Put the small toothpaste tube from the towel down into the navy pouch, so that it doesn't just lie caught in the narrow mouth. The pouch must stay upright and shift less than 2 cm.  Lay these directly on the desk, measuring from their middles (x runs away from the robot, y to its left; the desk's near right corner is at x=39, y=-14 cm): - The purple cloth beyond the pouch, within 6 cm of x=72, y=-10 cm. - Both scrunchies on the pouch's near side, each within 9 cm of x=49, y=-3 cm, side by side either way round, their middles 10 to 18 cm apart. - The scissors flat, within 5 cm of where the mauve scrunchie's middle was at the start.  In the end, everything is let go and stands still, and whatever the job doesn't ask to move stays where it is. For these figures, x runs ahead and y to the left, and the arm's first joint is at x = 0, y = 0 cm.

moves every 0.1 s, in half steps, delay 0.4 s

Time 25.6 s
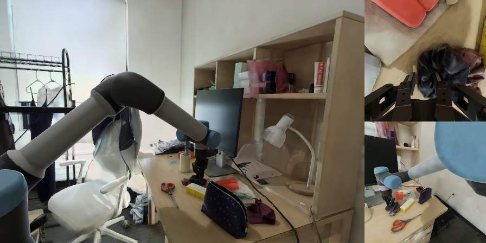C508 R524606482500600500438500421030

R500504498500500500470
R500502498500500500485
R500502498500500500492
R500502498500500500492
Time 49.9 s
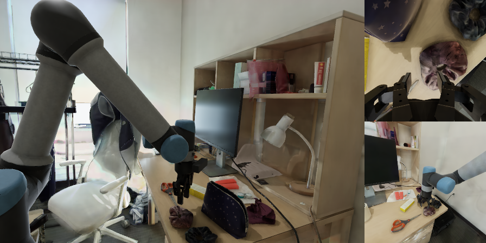C508 R500597412500600500452500412043

R472502564500544500500
R470502563500544500500
R467502561500544500500
R469504559500540502500
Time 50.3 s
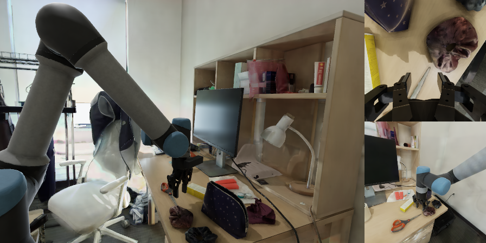C508 R497596422500600500433500426043

R470504554499536502500
R472504548499532502500
R474504539498528500500
R480506527500520500500
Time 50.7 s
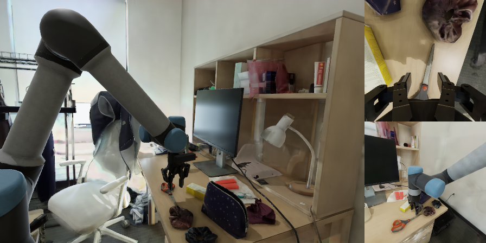C508 R491596434501600500415501447043

R486506518500512500500
R494506508
R497504503
R498506500
